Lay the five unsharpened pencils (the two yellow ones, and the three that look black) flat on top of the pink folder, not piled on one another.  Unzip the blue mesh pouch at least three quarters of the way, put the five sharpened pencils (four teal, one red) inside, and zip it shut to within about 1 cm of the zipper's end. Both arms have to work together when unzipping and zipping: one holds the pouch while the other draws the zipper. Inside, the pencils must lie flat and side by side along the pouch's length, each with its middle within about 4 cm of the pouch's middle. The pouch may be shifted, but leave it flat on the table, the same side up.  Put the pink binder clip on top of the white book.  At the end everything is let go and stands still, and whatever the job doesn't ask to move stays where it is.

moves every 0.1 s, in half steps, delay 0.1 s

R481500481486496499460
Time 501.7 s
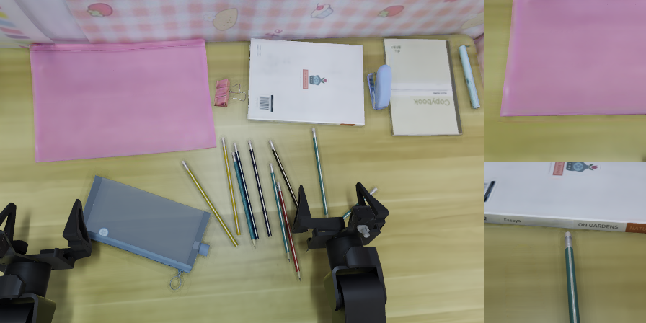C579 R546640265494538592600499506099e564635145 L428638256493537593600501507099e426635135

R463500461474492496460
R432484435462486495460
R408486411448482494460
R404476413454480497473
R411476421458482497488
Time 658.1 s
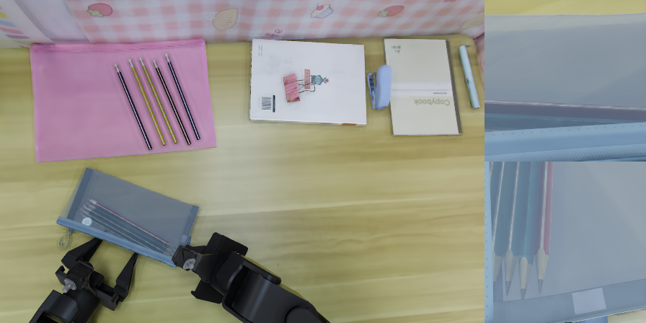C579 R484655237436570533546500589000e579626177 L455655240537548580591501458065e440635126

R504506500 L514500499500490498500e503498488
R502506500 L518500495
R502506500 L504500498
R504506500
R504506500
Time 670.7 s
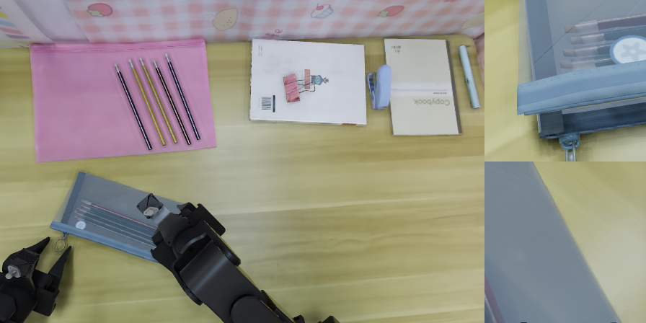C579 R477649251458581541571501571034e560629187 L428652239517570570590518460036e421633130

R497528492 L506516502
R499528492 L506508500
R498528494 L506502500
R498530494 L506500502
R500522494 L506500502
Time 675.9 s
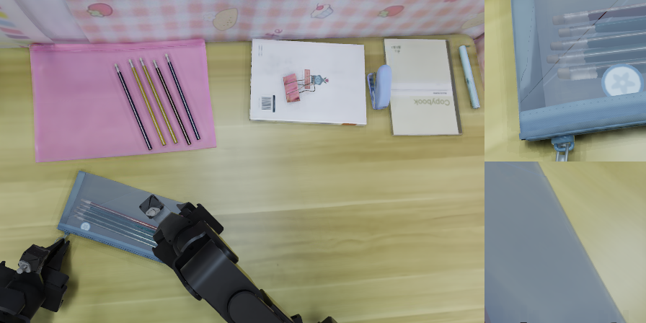C579 R476653252457580542570500571034e560629186 L430655239516571569590518460007e423633130

R503516492 L576494475
R503516492 L574494477
R503516490 L572494477
R503516490 L572494477
R503516490 L572494477
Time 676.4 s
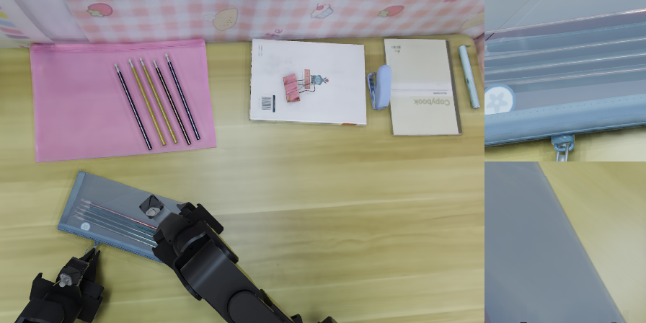C579 R476653252457580542570500571034e560629186 L445655235516571569590519460007e433635126

R503516492 L572494477
R503516492 L572496477e520496475
R503516492 L572496477e512494477
R503516490 L572496475502506500500
R503516490 L566494477
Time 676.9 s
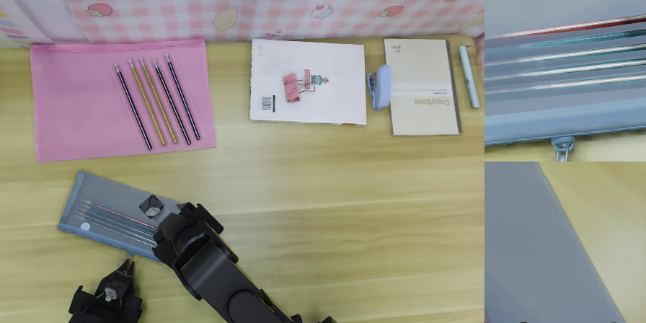C579 R476653252457580542570500571034e560629186 L460655230516571569590519460007e440634121

R503516492 L570494477
R503516492 L566494477e505496486
R503516492 L551496482e486498493
R503516492 L545496485502508500500
R503516490 L529496490
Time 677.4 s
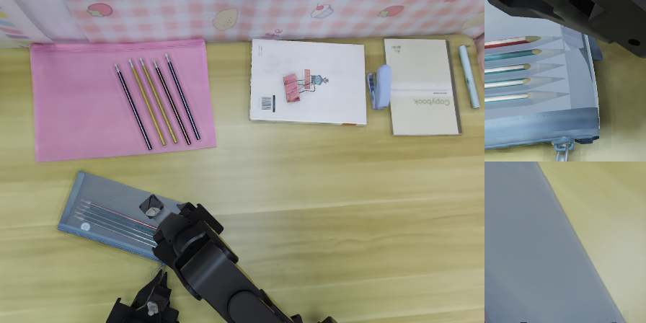C579 R476653252457580542570500571034e560629186 L473655226517571569590517460007e444634119

R503516490 L535494488
R503516492 L529496488e484500499
R503516492 L527496488e484500501
R503516492 L527496490502508498500
R505516492 L519496493
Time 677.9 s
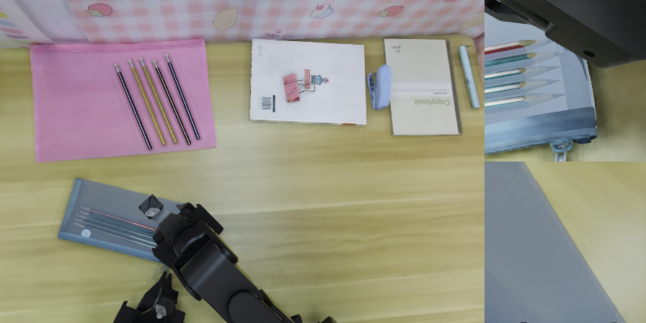C579 R476653251457580542570500571034e560629186 L475654225515570570590519461006e443634119

R505518492 L515496493
R505516492 L515496493
R503516492 L512496495
R503516492 L510498495
R505516492 L504500494
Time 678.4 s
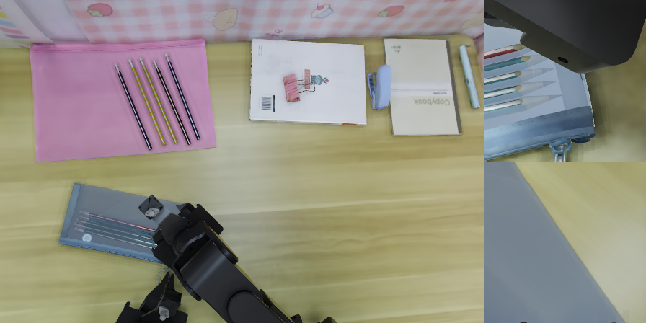C579 R476653251457580542570500571034e560629186 L477654225516570570590519460006e443634119

R505516492 L502502496
R505516492
R504516494
R504516494
R504516494
R504516494 L510500495
R504516494 L523500492
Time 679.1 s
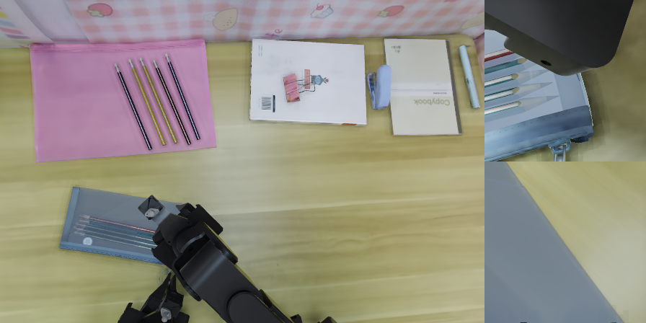C579 R476653251457580542570500572034e560629186 L477654225517570570589519460006e443634118

R504516494 L523500492
R504516494 L519500493e496500504
R504516494 L508500497e490502505
R506516494 L506500500
R506516494
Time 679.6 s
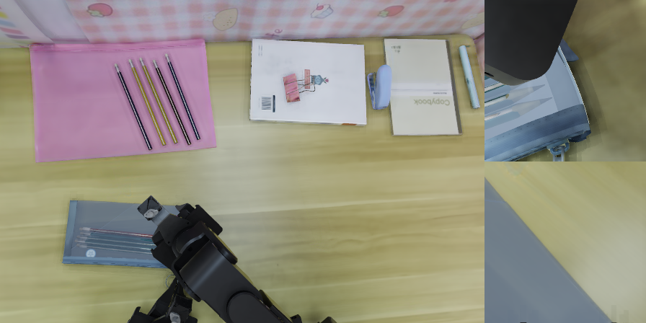C579 R476653251457580542569500572034e560629186 L480654223517570570590519460006e444633118

R506516494 L500498504
R504516494 L500498504
R504516494 L500498504
R506516494 L498498504
R506516496 L498500504
R506516496 L498498504
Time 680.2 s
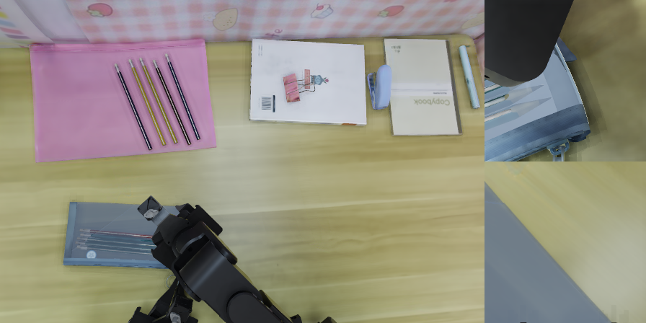C579 R476653251457580541569500572034e560629186 L481654223517570570590518460006e443633118

R506516494 L498498504
R506516494 L498498504
R506516496 L498498504
R506516494 L498500504500500500514
R506516496 L498500502500500500509
R504516494 L496500504
R506516496 L492500503
R506516496 L492500503
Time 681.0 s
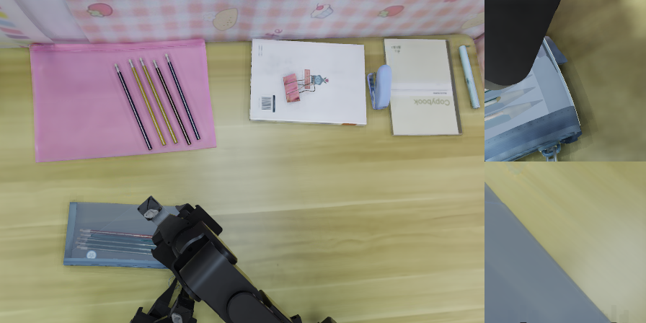C579 R476653251457580541569500572034e560629186 L482654223518570569589518459015e443633118

R506516494 L494500504
R506516496 L496484504
R506516496 L498468502
R506498496 L486450495500500494500
R506480496 L475436488501498488500e458498499
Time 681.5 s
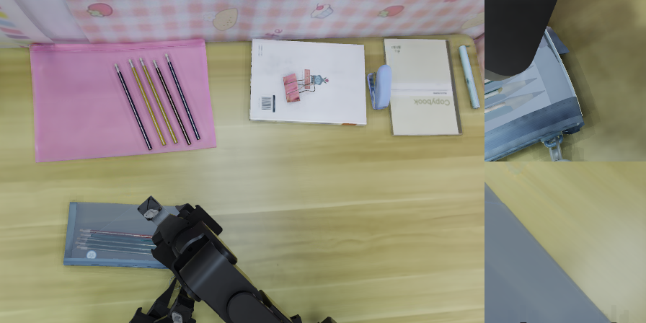C579 R476653251457580541570500572034e560629186 L482653222519572567589516457015e442633118

R504458496 L444440476501496484500e435490483
R500438504 L435448461497502482500
R502424506506500504500 L438460466497496488500
R502414506508500505500 L458470471499496492500
R521422483508500507500 L485482481499498492500
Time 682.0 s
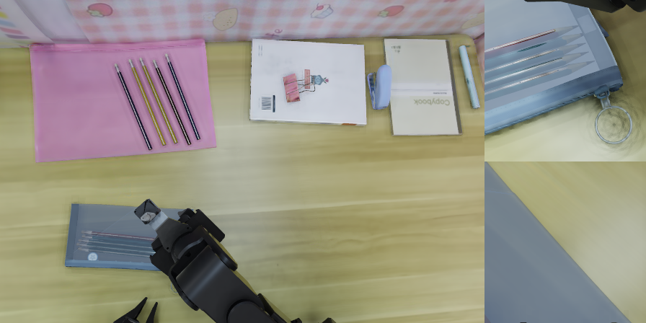C579 R478648248462584537570500572034e560629187 L471643216529572564591501458015e431631115

R542434467508500507500 L491488491
R547448465506500506500e555492486 L498494494
R540460477e550488500 L498494494
R518464495508498501500 L498494494
R500470500508496503500 L498494494
